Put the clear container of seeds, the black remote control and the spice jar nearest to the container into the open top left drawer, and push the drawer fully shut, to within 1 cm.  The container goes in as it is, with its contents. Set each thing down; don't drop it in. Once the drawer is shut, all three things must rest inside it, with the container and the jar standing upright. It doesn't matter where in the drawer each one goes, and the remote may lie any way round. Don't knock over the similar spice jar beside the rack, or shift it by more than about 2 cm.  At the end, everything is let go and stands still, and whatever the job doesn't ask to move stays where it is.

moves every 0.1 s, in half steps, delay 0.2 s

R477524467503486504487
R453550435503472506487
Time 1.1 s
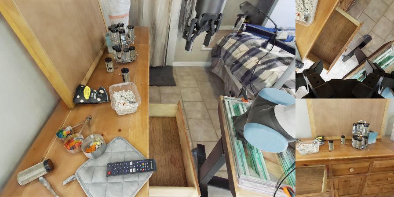C544 R546556373497600501583502556085

R424580393506454509487
R403604364506442511490
R392616345506434513500
R389622337506432513500
R391624335506430513500
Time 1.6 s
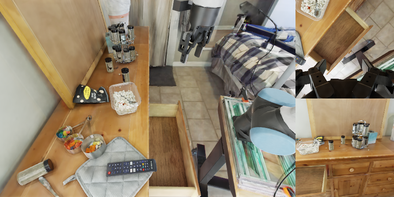C544 R538563363493600503573503569072

R391624335506430513500
R393624335508430511500
R393624335508430511500
R393626337508432511500
R393626337508432513500
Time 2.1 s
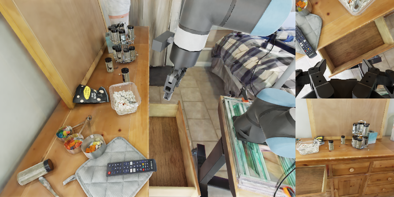C544 R520581339485599502544505590072

R393626337508432513500
R395626337508432513500
R406614353508438511500
R416600370506446509500
R440572406505460507500
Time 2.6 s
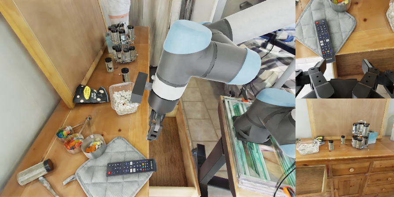C544 R504598315477597500509502600072

R462548437503474504500
R480530463502484502500
R491516481500492500500
R496510490
R499506494
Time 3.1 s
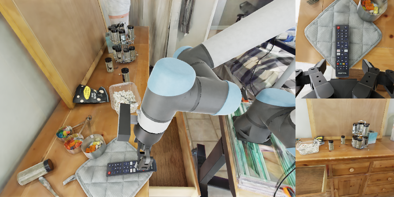C544 R495608302474597497490500599072

R501504496
R502504498
hold
hold
hold
